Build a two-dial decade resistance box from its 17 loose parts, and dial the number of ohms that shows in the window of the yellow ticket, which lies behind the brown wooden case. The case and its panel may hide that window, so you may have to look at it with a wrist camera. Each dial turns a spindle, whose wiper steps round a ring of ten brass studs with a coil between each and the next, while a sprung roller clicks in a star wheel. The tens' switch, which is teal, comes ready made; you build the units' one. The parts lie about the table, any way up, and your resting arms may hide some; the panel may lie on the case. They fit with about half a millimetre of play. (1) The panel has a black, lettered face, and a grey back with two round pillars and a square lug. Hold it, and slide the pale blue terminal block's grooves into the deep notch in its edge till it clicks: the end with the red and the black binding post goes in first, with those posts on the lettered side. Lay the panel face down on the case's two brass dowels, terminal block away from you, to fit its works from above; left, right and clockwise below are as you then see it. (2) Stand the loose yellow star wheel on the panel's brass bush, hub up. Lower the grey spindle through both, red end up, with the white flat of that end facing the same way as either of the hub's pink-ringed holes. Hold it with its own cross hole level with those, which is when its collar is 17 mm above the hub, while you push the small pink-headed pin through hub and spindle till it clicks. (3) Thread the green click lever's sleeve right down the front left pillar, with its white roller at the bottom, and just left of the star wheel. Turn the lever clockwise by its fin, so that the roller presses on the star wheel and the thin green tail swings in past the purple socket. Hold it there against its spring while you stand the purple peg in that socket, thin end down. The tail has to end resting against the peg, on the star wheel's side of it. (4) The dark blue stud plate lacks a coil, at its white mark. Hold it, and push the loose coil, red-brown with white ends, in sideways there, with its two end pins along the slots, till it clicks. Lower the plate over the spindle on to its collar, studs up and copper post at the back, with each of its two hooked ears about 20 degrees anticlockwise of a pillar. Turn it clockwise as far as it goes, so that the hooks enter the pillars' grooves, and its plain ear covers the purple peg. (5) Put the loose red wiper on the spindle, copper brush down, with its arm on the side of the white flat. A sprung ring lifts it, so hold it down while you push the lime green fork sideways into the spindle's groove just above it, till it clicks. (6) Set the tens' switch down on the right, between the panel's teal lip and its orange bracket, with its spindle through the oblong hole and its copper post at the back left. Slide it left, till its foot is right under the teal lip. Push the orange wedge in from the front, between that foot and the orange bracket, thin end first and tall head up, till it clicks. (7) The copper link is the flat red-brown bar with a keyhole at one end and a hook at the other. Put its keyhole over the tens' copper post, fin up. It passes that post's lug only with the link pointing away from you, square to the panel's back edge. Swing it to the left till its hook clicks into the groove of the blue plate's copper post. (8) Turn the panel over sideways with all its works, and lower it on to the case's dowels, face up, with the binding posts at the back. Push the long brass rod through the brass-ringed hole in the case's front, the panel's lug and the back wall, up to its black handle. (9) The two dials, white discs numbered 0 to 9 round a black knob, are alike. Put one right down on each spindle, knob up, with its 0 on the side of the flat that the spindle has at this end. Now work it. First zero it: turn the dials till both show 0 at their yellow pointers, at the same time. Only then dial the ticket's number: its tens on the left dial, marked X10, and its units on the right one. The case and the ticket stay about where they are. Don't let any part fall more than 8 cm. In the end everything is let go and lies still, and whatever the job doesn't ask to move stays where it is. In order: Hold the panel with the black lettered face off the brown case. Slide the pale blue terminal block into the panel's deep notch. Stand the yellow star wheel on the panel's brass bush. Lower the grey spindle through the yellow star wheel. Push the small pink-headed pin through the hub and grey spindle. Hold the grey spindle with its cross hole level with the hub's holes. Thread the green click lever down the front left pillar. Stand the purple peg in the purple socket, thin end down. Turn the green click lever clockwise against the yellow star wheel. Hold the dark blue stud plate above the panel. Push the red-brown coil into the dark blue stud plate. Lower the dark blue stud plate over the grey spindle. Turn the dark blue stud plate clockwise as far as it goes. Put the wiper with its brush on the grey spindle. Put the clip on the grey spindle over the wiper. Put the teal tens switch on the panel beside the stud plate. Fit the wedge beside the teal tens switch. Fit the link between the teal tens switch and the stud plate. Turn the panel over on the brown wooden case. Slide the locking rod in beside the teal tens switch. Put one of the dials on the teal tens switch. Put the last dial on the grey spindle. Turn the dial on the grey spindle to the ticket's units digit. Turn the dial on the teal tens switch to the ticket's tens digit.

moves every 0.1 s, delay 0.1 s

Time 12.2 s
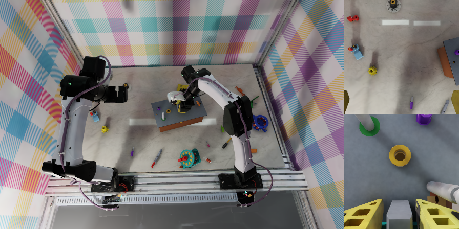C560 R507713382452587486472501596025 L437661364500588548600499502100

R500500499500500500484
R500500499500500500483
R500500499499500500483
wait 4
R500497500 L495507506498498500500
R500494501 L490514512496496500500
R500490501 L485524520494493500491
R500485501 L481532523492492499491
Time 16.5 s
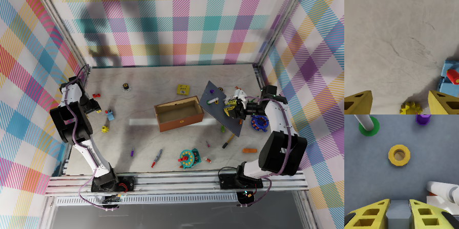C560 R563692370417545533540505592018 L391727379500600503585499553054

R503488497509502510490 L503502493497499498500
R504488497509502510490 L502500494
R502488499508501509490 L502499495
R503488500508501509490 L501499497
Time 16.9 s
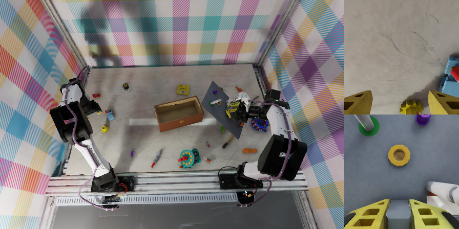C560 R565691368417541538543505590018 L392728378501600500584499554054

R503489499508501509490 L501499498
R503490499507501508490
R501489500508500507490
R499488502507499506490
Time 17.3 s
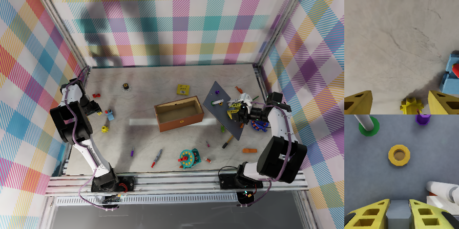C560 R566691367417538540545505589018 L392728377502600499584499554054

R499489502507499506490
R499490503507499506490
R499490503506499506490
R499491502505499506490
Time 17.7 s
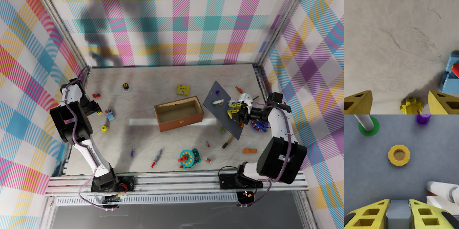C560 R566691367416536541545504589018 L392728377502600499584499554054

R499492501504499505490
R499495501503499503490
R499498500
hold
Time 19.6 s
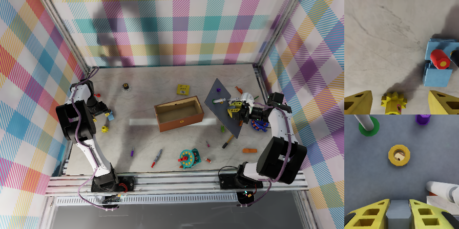C560 R566688368414530542544501590018 L403731377503600494586500550054

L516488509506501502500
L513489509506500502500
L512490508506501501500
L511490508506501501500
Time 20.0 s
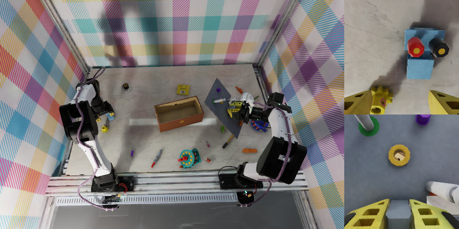C560 R566688368414530542544501590018 L408731377503600495587500549054

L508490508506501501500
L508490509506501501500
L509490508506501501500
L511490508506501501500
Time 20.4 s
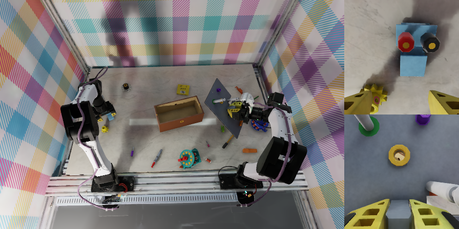C560 R566688368415531542544501590018 L411731377503600495587500549054

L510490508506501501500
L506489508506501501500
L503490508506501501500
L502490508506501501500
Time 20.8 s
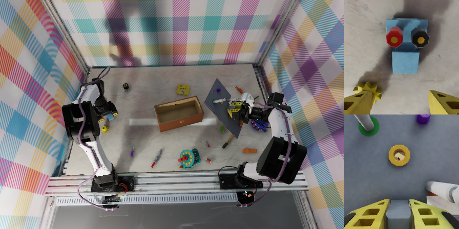C560 R566688368415531542545501590018 L413731377503600495588500548054

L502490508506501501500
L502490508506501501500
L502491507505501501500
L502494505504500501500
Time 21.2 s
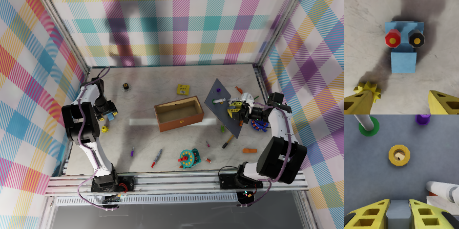C560 R566688368415531542545501590018 L413729378502600498588499548054

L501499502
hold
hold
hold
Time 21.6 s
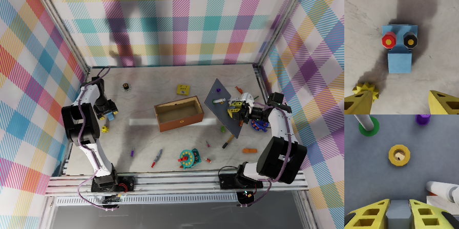C560 R566688368415531542545501590018 L413728379502600501588498548054

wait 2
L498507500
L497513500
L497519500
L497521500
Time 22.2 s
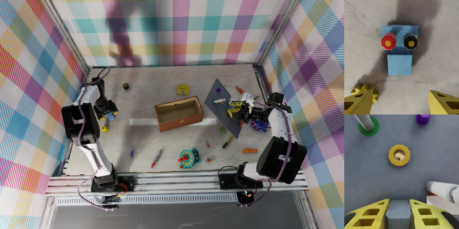C560 R566688368415531542545501590018 L413730379502600501588498548054

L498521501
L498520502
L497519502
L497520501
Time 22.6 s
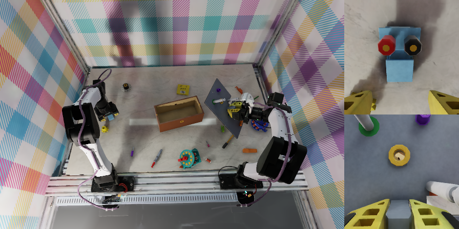C560 R566688368415531542545501590018 L413733379501600503588498548054

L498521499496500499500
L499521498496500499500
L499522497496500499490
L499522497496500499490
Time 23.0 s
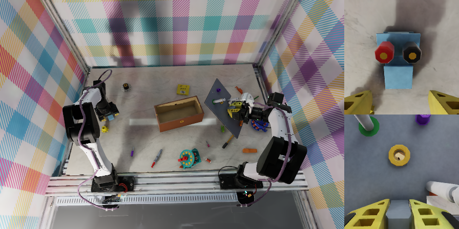C560 R566688368415531542545501590018 L413735380501600504588497548052

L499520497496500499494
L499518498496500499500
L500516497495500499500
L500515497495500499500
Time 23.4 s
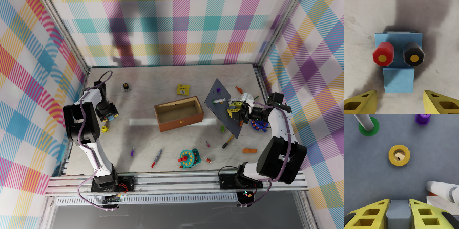C560 R566688368415531542545501590018 L413736380501600504588497548044

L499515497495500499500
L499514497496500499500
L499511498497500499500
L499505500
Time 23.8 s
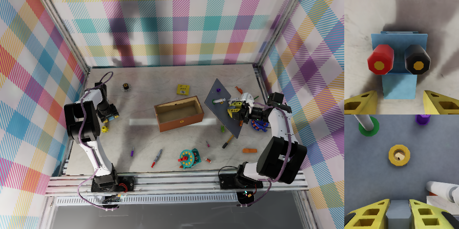C560 R566688368415531542545501590018 L413739379502600501588498548044

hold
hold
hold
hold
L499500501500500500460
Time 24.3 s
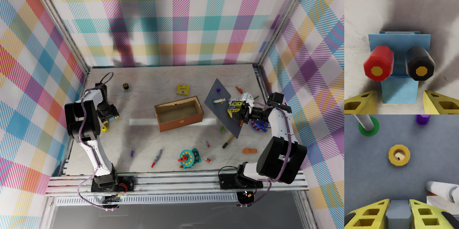C560 R566688368415531542545501590018 L413740379502600500588498548044

L500500501500500500460
L500499501500501500472
L500499501500501500472
L500499501500501500472
hold
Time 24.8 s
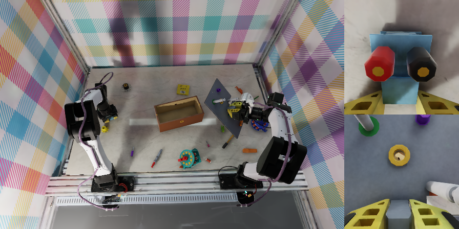C560 R566688368415531542545501590018 L413740379502600500588498548029

hold
hold
hold
R498499500497500501490 L500496500
R495498501493500503490 L500492500
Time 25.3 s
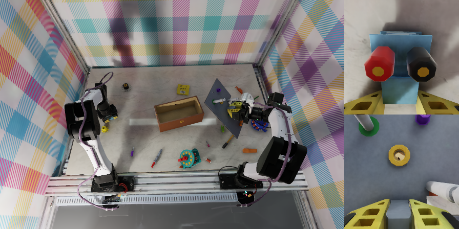C560 R566688368415531542545501590018 L413740380502600500588498548029

R492496502488501505490 L500486500
R490493504484501507490 L500480497
R488489505480502508490 L499471497500500501490
R488486506478503509490 L499462496501500501490
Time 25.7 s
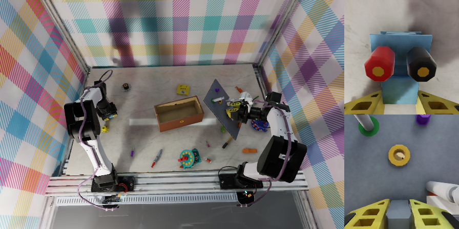C560 R564689368413531539545514588018 L413737381502600501588498548029

R488485505478503508490 L497452496504500502490
R489486504479503508490 L496442497507501504490
R490488504479503507490 L495437497508501505490
R491489502479503507490 L494436495509501505490
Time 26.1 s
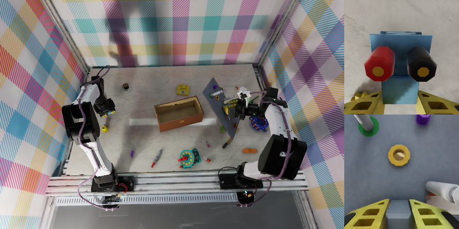C560 R560686370411531535544534583018 L412727383501600504588497547029

R490489501479503506490 L494439492508501505490
R490488501480503506490 L493442488507501506490
R489488501480503505490 L494442486507500507490
R489488502480503505490 L494442485508500507490
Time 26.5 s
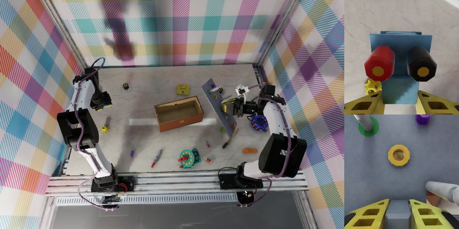C560 R557685370410532531543551574018 L412711383499599513589495546029

R490488502480503505490 L494441483508500508490
R490488501480503505490 L500442483510500507490
R490488501480503505490 L505443482511500507490
R489488500480503504490 L511444482512501507490
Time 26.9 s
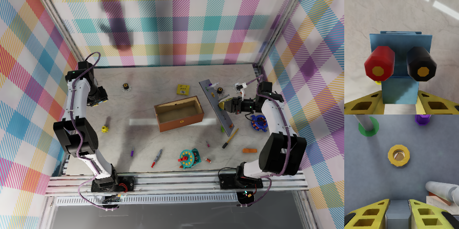C560 R554683371409532527542566563018 L411697381495598521589495545029

R492490500485502503490 L508458486509500506490
R492490500485502503490 L515461488510499504490
R492490501484502503490 L520463489512498502490
R489489501482502503490 L526458488515497501490
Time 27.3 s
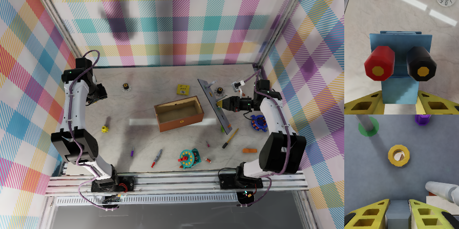C560 R552682371408532524540576551018 L415686378493596528591494542029

R489488500481503503490 L532455488518496499490
R489488499481503503490 L534457489519495497490
R489488500480503503490 L536463491518495495490
R489488500480503502490 L537470492517495493490
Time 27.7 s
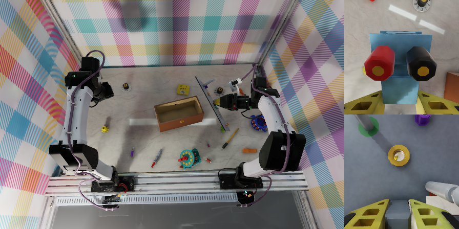C560 R549681371408533520538585536018 L427676375496591541591487539029

R488488500480503502490 L538474494517494491490
R489488499480503502490 L538477495517494489490
R489488499480503502490 L539477495517494487490
R489489499480503502490 L539478495517495486490
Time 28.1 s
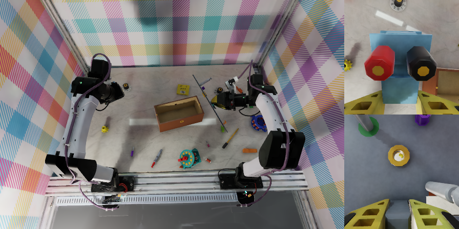C560 R545679371407534515536591519018 L441671372504587549590475535029

R488489498480503501490 L541478495517495484490
R488489498480503501490 L541478494516495483490
R488488498480504501490 L541478493515495481490
R489489498480504501490 L540478493514496480490
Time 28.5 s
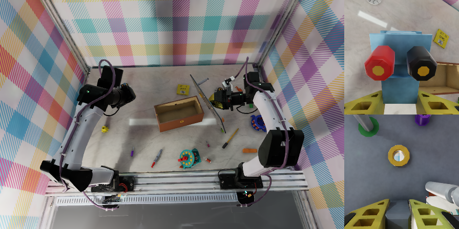C560 R542678371407534511534594501018 L455668369516581556587461531029

R489489498480504500490 L539479490512496479490
R488488499481504500490 L540478488511497478490
R488488499481503500490 L540478487511497478490
R488488498480503500490 L539477484509498477490
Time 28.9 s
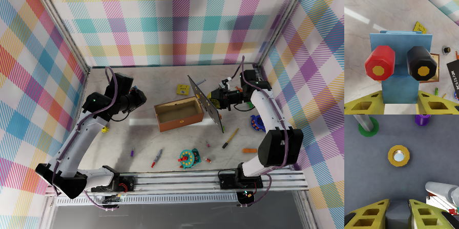C560 R538676370406535507533593482018 L468667364529575559580447527029

R488489498480504499490 L538477483508498476490
R489489497481504499490 L535477483508498476490
R488489496480504499490 L535478481507499475490
R488488497480504499490 L535477479506500475490
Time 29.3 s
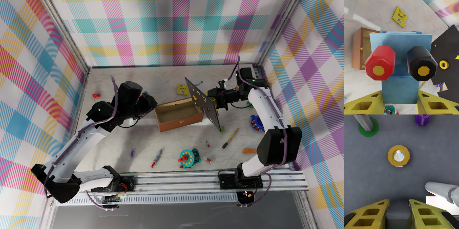C560 R534675369406535503532588464018 L481665356543568559572434523029

R489489497481504499490 L532476481505500475490
R488489497480504498490 L533476479504501475490
R488489496480504498490 L533476477503502474490
R488489496481503498490 L531477477502502475490
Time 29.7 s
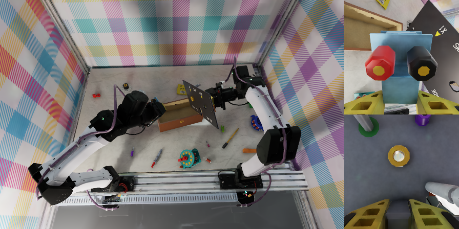C560 R531673368407536499531579447018 L491665348557561555562424520029

R489490495480504498490 L531476476502503474490
R489490495480504497490 L531476474501504474490
R489490495481504497490 L530477474501505475490
R489490496482504497490 L530477473501506474490
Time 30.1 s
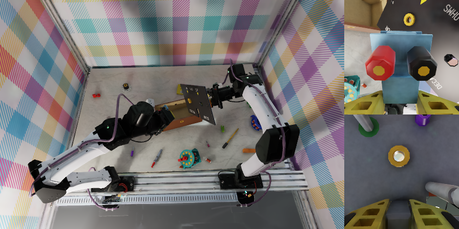C560 R527672366407536495530568433018 L501665339569553549551416519029

R490490496482504497490 L531478471501507474490
R490491496483504497490 L530477471502507474490
R491491496484503497490 L532479472504508475490
R491491495485503497490 L533482475507509475490
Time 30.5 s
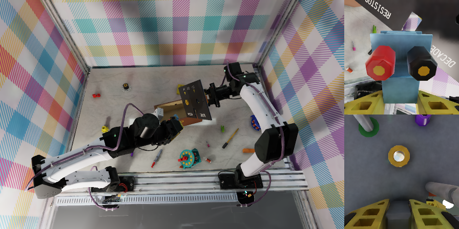C560 R524670365407536491529555422018 L511667330580545540542411516029

R492491496487503497490 L531483478508509476490
R492492495487503496490 L531488484513508478490
R492491496487503496490 L532493489518508480490
R495492497490502497490 L524490494516506483490
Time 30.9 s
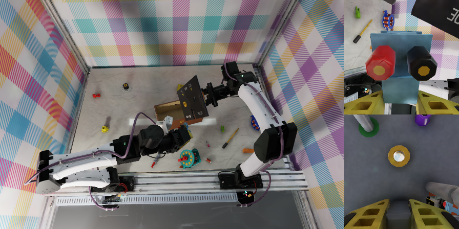C560 R522669364408537489528544415018 L520672323588534533533406507029

R495493497491502497490 L518489495518505484490
R495494496491502497490 L515483495519505482490
R496494496493502497490 L511482494516504484490
R496493497494502498490 L508487497516504486490
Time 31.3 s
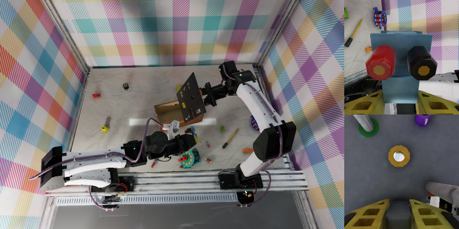C560 R520669363408537487527536411018 L526678322591526532529405493029

R496493497494502498490 L505484500516503486490
R497493498496501498490 L502482504514503487490
R497493498 L500480507511503488490
R498493499 L498476509508502488490
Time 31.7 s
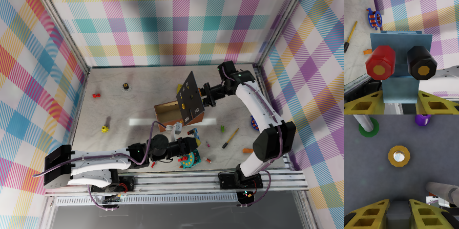C560 R519668363408537486526530408018 L528680322593520531526405482029

R499494499 L497477508507502489490
R499494499 L497481505506502491490
R499494499 L496482504505502492490
R499495498 L496482505504501492490
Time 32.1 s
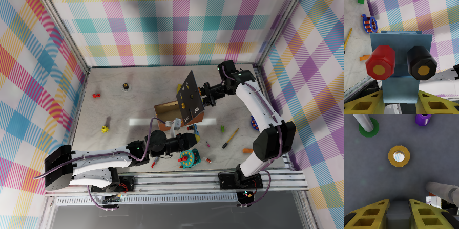C560 R519668363408538486526530408018 L527678326594516531523405479029

R499498498 L496482504504501492490
L497482501504501492490
L498482499504501492490
L498482498504501492490
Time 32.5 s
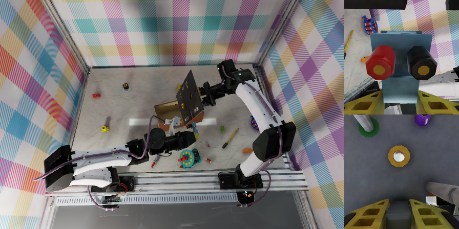C560 R519667362409539486527529408018 L526678327594516530523405479029

L498482499504501492490
L498482499504501492490
L498483499504500493490
L498485499503500494490
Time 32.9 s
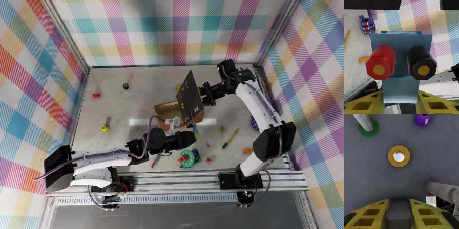C560 R519667362409539486527529408018 L527677327594514530521405478029

L498488499503500495490
L498490499502500496490
L498493499
L499496499
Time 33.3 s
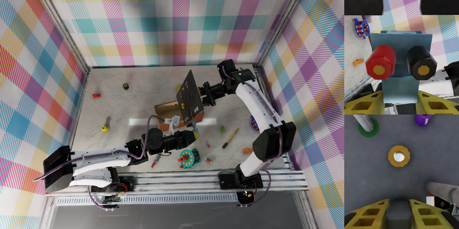C560 R519667362409539486527529408018 L526674327595509530517405475029

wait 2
L500502500
L500502500
L500502500
L500502500
L500502500
L500502500
L500502500
L500502500
L502503502498500501490
L504505503497499500490
L505505504497499500490
L504504506497499500490
L504504507497499500490
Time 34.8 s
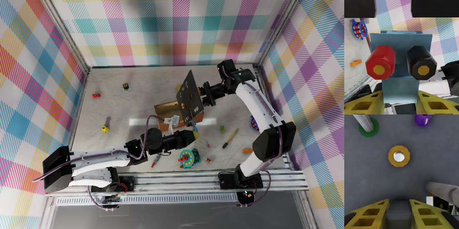C560 R519667362409539486527529408018 L526673327595508530516404475029

L503502508497499500490
L503501508
L504501506
L504501504
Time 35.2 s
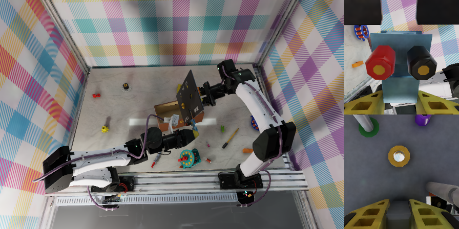C560 R519667362409539486527529408018 L526674329595508531516404475029

L505501503
L505501503
L505501503
L504499503
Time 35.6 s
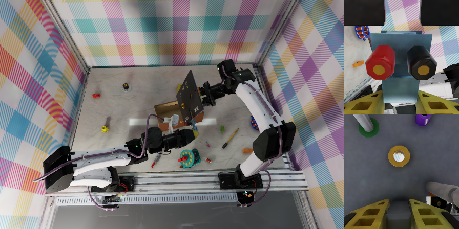C560 R519667362409539486527529408018 L526675329595510531517404476029

L502495502
L501493502
L501495501
L501497500
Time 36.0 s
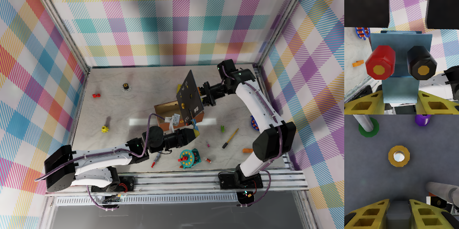C560 R519667362409539486527529408018 L527675330595509531517404478029

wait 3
L499499500
L497499500
L497499500
L497499500
L497499500
L498499500
L498499499
L498499499
L498499499
L498499499
L498500499
hold
